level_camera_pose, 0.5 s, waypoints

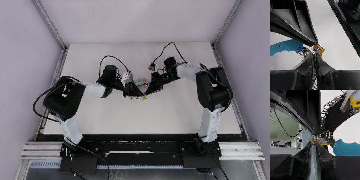R 48 722 396, -94 23 -25, 14 94 32, 3. L 7 725 388, 97 9 -22, -21 -10 -97, 2. Camera 853, -3 87 49, 100 3 0
R512680349406523475514594532003 L502681347597509478479490403002

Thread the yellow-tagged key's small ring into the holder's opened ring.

R512675349404519479512595529000 L502678347597502478478498402000
